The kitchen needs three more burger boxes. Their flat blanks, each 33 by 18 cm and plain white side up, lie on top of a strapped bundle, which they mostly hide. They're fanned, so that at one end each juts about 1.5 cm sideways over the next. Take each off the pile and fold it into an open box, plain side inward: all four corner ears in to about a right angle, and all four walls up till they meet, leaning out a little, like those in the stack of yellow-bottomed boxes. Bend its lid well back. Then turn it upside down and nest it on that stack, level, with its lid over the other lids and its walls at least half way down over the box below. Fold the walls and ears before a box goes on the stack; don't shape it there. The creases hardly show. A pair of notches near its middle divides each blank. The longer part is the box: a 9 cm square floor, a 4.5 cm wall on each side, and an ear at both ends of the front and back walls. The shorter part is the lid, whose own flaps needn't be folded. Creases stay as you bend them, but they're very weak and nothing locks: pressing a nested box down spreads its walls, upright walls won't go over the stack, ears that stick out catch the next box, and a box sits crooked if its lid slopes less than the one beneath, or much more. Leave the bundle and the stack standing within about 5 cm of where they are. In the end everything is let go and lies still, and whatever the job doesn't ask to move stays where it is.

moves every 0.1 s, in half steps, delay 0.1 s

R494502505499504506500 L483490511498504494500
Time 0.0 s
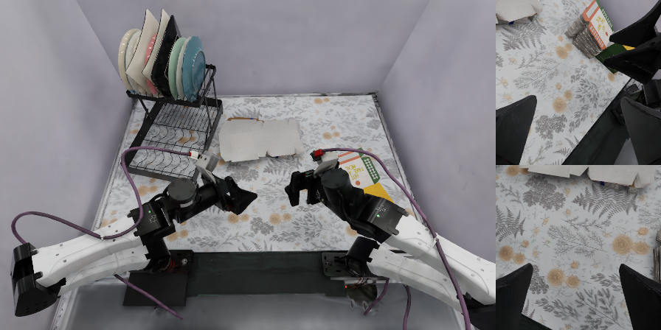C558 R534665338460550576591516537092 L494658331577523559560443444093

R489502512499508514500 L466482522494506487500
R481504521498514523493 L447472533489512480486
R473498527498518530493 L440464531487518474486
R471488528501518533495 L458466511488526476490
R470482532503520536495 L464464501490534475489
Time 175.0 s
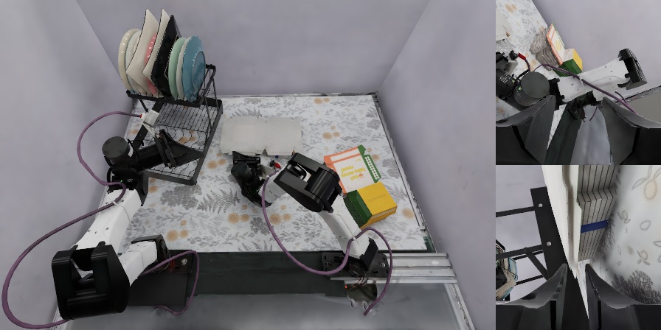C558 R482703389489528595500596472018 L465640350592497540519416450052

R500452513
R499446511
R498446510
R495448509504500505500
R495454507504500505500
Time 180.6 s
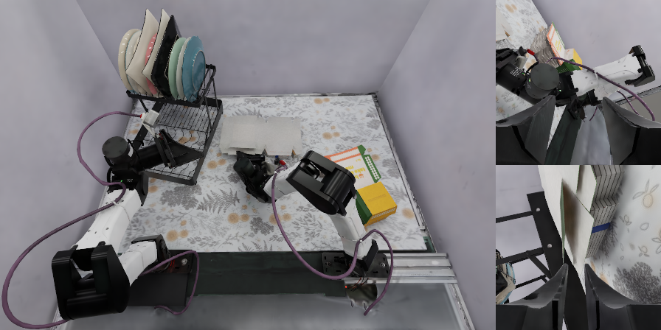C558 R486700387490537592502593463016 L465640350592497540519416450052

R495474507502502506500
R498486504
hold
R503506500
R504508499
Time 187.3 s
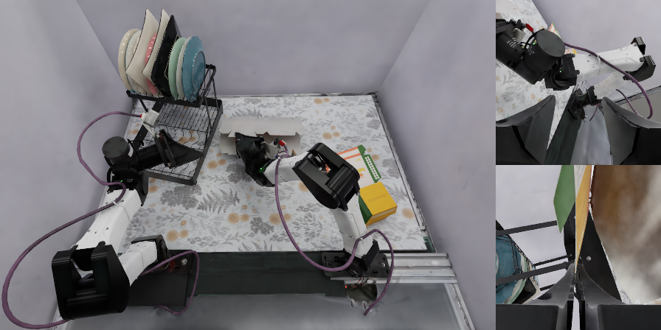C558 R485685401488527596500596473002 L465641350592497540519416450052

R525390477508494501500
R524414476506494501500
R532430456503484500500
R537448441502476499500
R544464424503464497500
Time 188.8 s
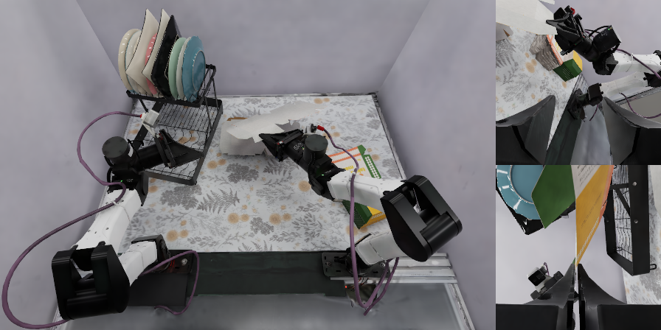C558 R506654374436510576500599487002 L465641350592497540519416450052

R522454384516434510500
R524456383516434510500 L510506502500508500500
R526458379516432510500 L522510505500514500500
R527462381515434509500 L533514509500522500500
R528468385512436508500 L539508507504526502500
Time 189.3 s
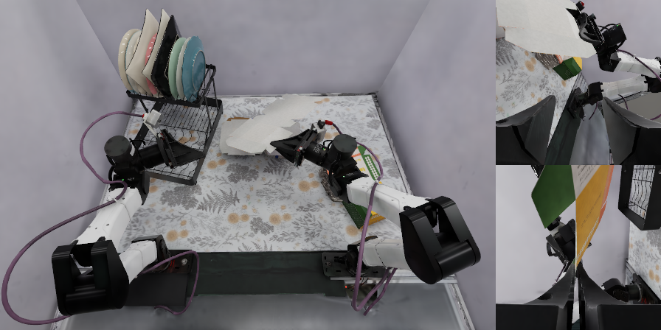C558 R513646360415500552497600495002 L466643351593498537517414452052

R519476400508448507500 L532496505508522501500
R517480409506454508500 L524484504516520500500
R514486419504460505500 L519480505518516501500
R517488429504466505500 L519482505516514500500
R515488439503472503500 L518480503513512500500
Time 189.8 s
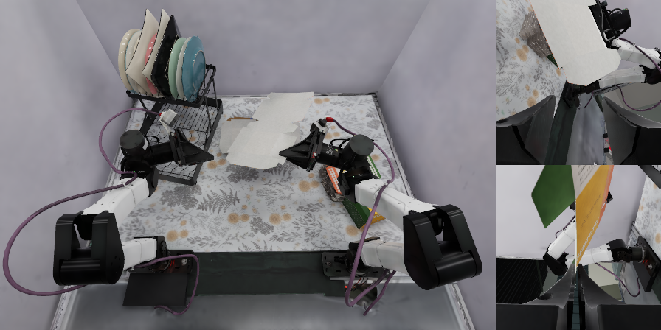C558 R518641348404494528493600500002 L471647352597499525512413452052

R513492449501478504500 L513480503513510500500
R509496454500480503500 L508480504512506498500
R510498458498484501500 L504480505510504500500
R511500463497484503500 L504478502510504500500
R512502464496486501500 L504480502509504498500
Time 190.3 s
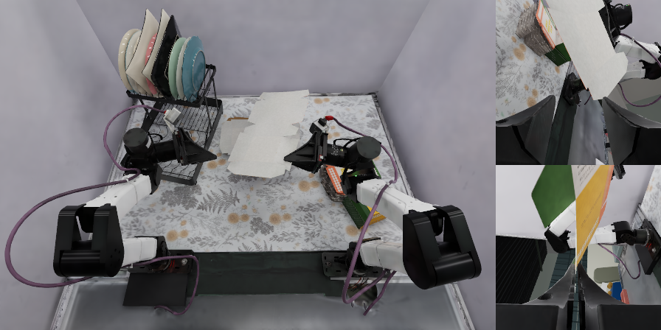C558 R519638342402491516491600503002 L473647352598499522510414450052

R511502466496486501500 L503480503507502499500
R509508472493490501500 L503484503507502499500
R505512478493492501500 L501488502
R503514485490496500500 L500494500
R503516487489498499500
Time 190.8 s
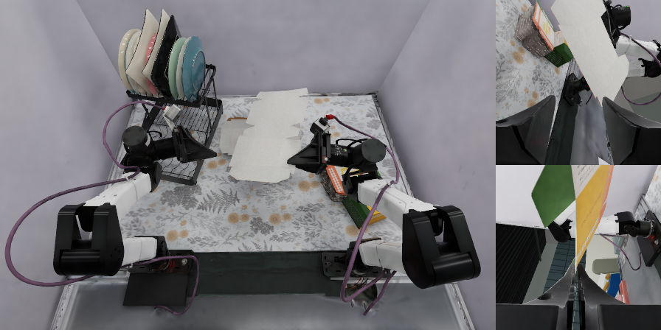C558 R521636339401490510490599506002 L473644352598497520509416447052

R502516490489498499500
R502516490489498499500
R501512492490500500500
R501506494
hold
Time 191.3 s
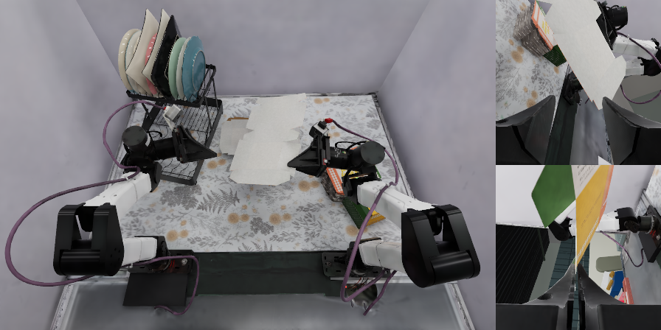C558 R521638338401491510491600501002 L473644352598497519508416447052

R502494499
R500494500
R500494500
hold
hold
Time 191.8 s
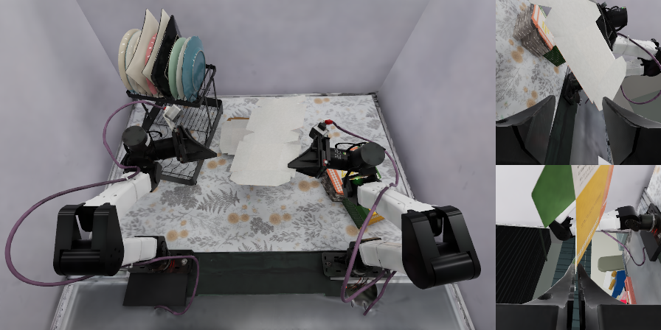C558 R521638337401491510491600500002 L473644352598497519508416447052

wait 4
L503502497492502499500
L506504495483502498500
L510506490472504497500
L513510487461506496500
L516514482451508493500
L518516481444510494500
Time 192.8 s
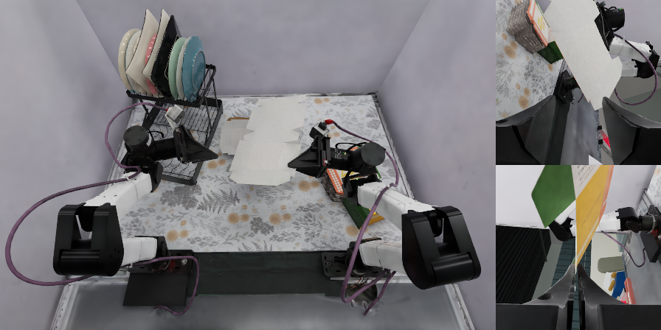C558 R521638338401490510490600500002 L474644351598498518506411455052

L518520481438510493500
L516524479435510493500
L522526480438510493500
L526528479441510494500
L543524483452508495500
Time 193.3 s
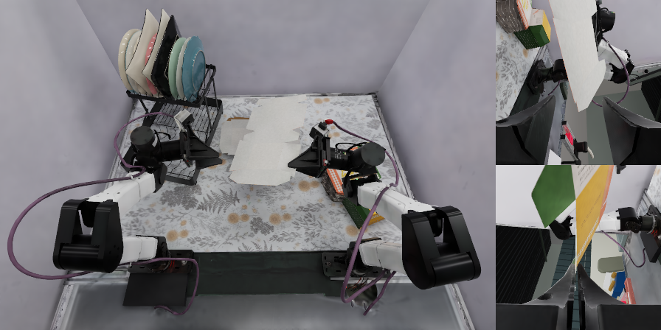C558 R521638338401490510490600500002 L477644348599498513501401483052

L554518490461504496500
L568514499473500499500
L577510510482496499500
L581506517489494499500
L580500525493490501500
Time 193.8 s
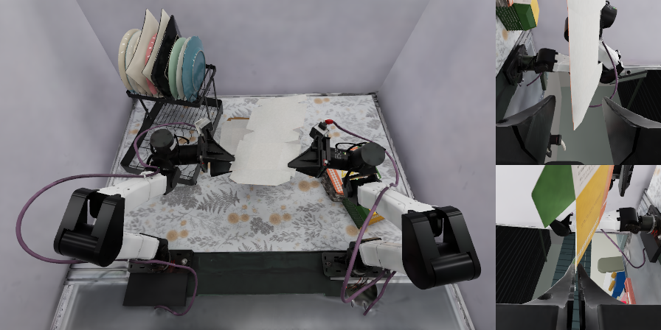C558 R521638338401490510490600500002 L489646344600499505499400501052

L554500526494490499500
L542500523497490500500
L536502522496490501500
L529490517498492501496
L520474512
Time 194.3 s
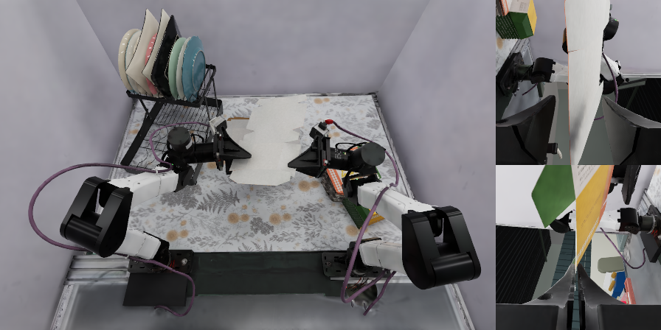C558 R521638338401490510490600500002 L499646346600498508498400503051

L509468511498494501494
L503462507498496501489
L501464502498496501489
L500468500498498501489
L500482500498498501489
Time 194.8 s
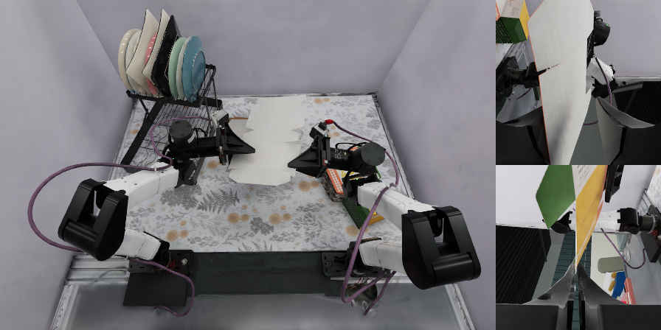C558 R521638338401490510490600500002 L501640348600498509498400503037

L501492502498498501489
L500496500498498501489
L500494500498498501489
L500494500500498500489
L500492500500498500490
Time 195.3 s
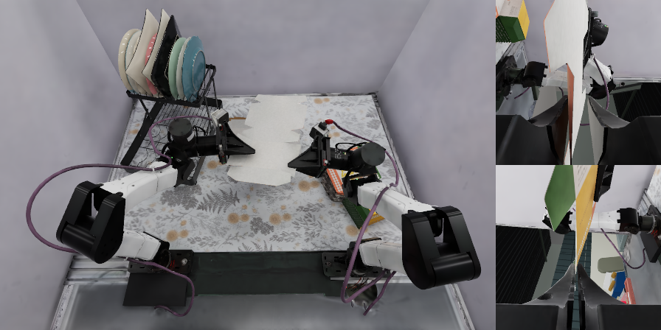C558 R521638338401490510490600500002 L501639348600499509499400504018

L500492500503498500492
L500492500503498500493
L502496499503500500495
L502500499502500499495
L502504499
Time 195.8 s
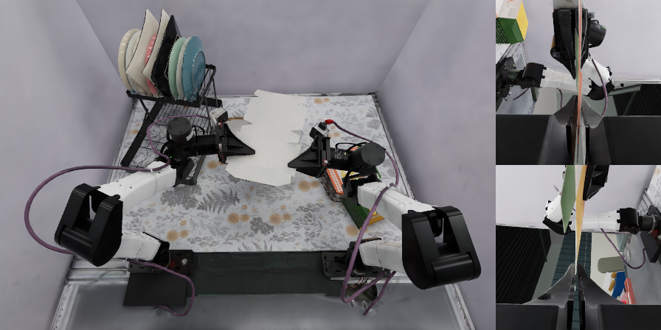C558 R521638338401490510490600500002 L501637348599499510499400504002

L502504499
L502504499
L502504499500500500504
L502504499
L502504499
L502504499
L500504500
L500504500
L502504499
L500504500
L500506500
L500504500
L500506500
L500506500
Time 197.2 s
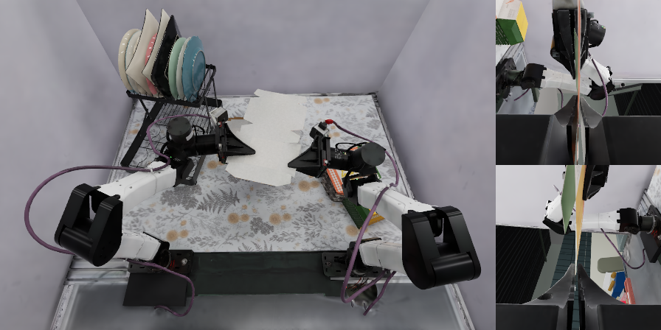C558 R521638338401490510490600501002 L501637348599499510498400503002

L500504500
L500504500
L500504500
R500500500500500500522 L500504500
R500500500500500500522 L500504500
R500502500500500500518 L500504500
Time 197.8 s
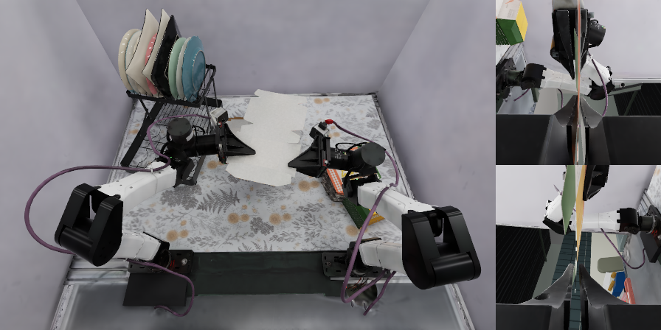C558 R521638338401490510490600501013 L501637348599499510498400503002

L497502503
L495500504
L495500504
L497500503
R495500509499508496500 L505500496500494500500
R491500518497518493500 L512500493500486500500
R487498526494528489500 L517500489500480500500
R485498530496534488500 L517492486503478500500
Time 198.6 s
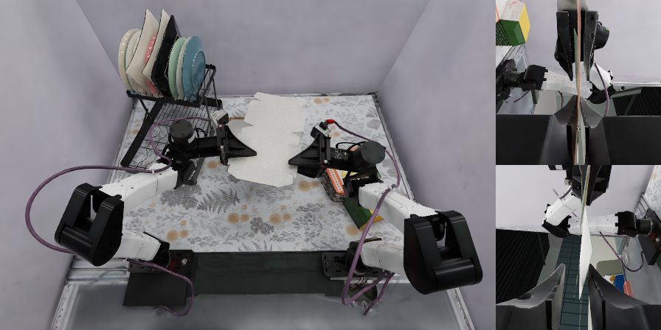C558 R521638339401492514492600501023 L502639348599500513499400505002

R485506533491532486500 L514486489504480499500
R487514531488528489500 L510492497503482500500
R488516533488526489500 L513498497501484502500
R490514529488524489500 L513500497501482502500
R490506523492524491500 L511496494503480500500
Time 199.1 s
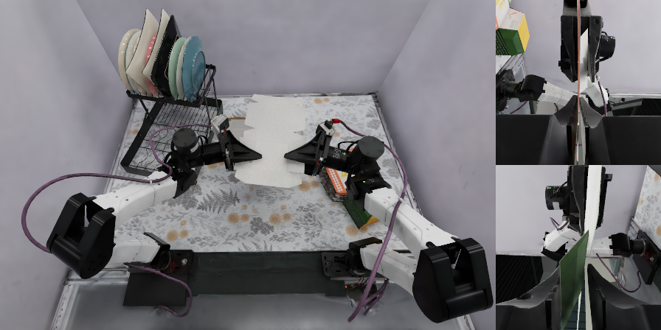C558 R519637343405497531497600500023 L506639346597500523499400505002

R493500516497516493494 L506492495506486501500
R492500509498510494494 L500490500506490501500
R494502505499504496489 L498490504506494501500
R494500502499502498490 L498492501
R494498499502500499491 L499492498
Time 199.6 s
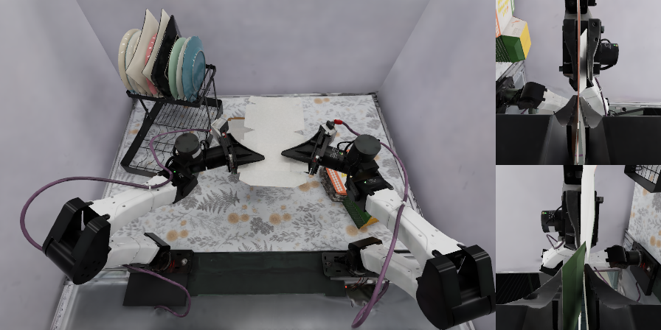C558 R518638346408502540501600497014 L507639345596500529499400505002

R495492497503498500494 L500492497
R495492497503498500495 L500494497
R496492495503498500495 L500496497
R496490495
R497492497
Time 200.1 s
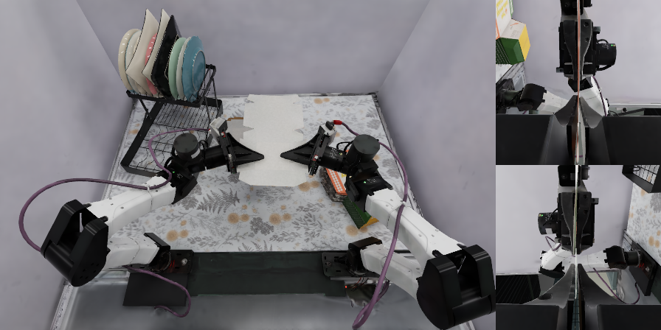C558 R518638346408503540502600497002 L506638345595499530498400503002

R497494497
R497494497501498502504
R499494498
R499496498
R499496498
R499496498
R499496498
R499496498
R499496498
R499496498
R499496498
R499496498
R499496498
R499496498
R499496498 L502502499500500500529
R499496498 L502502499500500500529
L501500502497500500524
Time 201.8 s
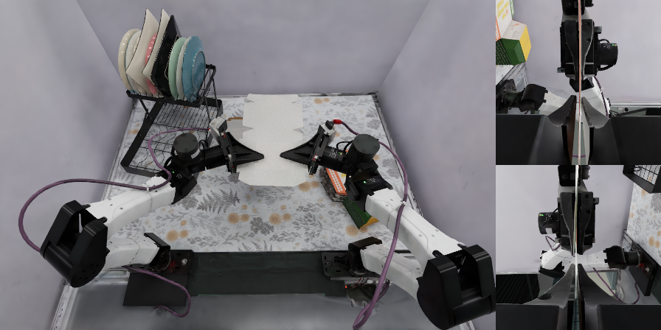C558 R518637345408502540501600498002 L507638345595500530499400502017

R503506503 L500494503
R503508503 L500492503
R501508502 L500492503
R501508502 L500492503
R501510502 L490496500
R501508502 L480500498
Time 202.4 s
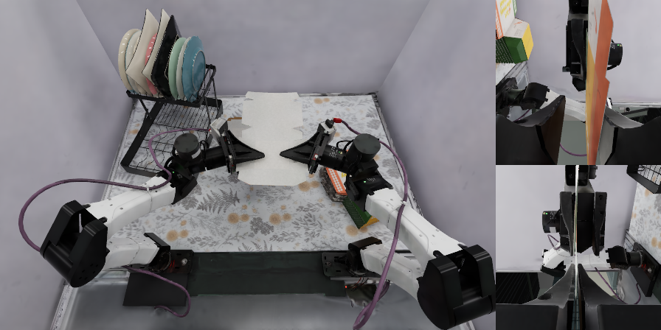C558 R517636345408501539501600499002 L507639345596501529500400503030

R501508502 L458504493
R501508502 L439508482
R501508502 L416510470
R503508500 L408508456
R501508502 L433512462
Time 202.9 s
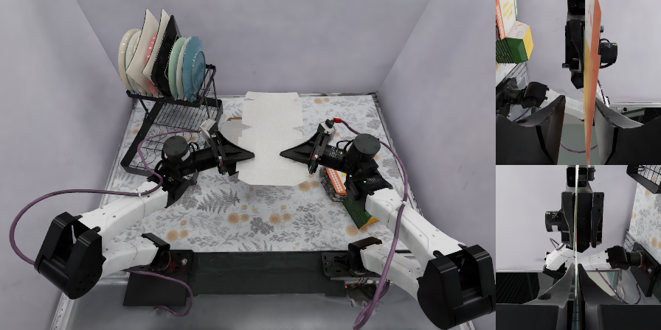C558 R517636345408501539501600499002 L498638344595499532498400502030

R501508502 L442524457496504501495
R501508502 L448538455493500503495
R501508502 L460558447488486504489
R501508502 L478558444491474502489
R501508502 L513554449491464502489
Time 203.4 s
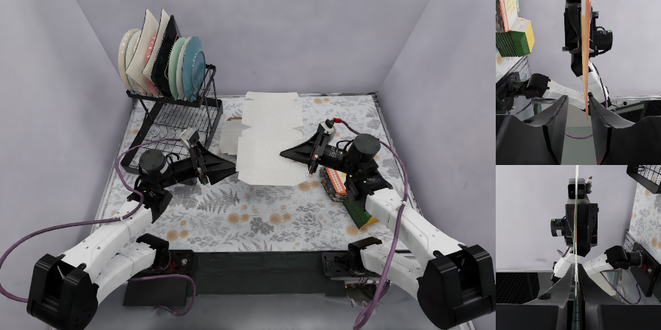C558 R517636345408501539501600499002 L488639336594496535497400499021

R501508502 L534554465488454504491
R500506500 L538548493487446506492
R500506500 L531550519486438509494
R502504499 L527536537489432509495
R502504499 L530518543492432509500
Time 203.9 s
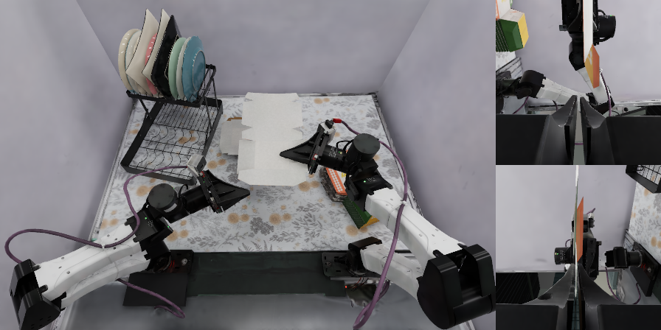C558 R517637345408501539501600499002 L497641321589495546494400500002

L518508545496442508500
L503472549501454502500
L491442546505466493500
L486430534508476491500
L491442520505486496500
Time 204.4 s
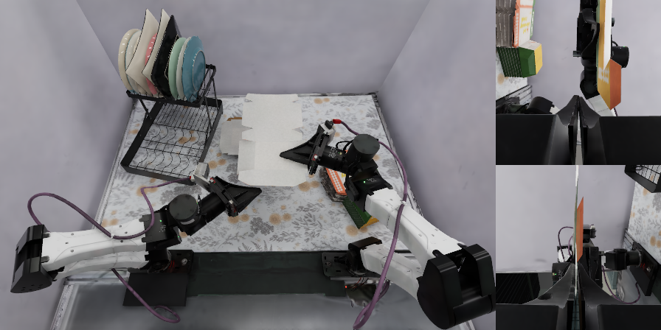C558 R517638345408502539501600498002 L503642325576502565500400503000

L493464516503492500500
L494474515501494504500
L495480517501496504500
L495480517
L494486515
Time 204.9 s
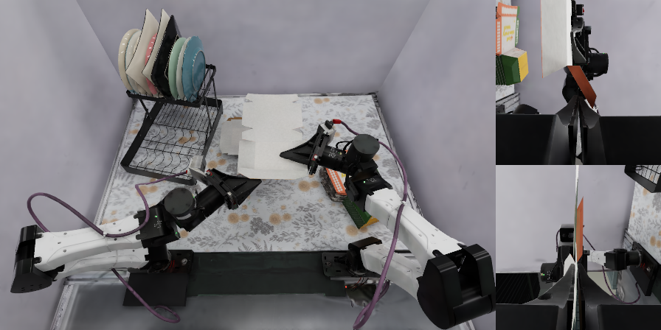C558 R517638345408502539501600498002 L502634327574499568497400502000

L495494509
L497500505
L498500504
L498500504
L498498504
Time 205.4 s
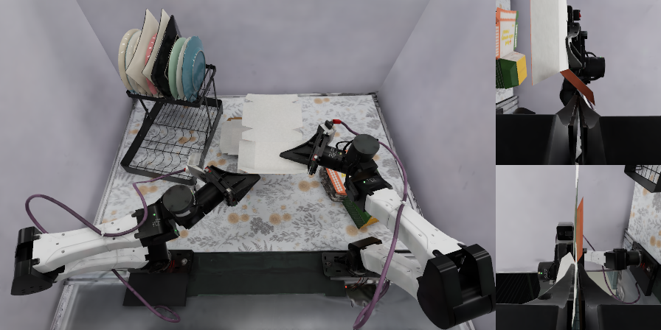C558 R517638345408502539501600498002 L502632328573499569497400502000

L497498503
hold
hold
hold
hold
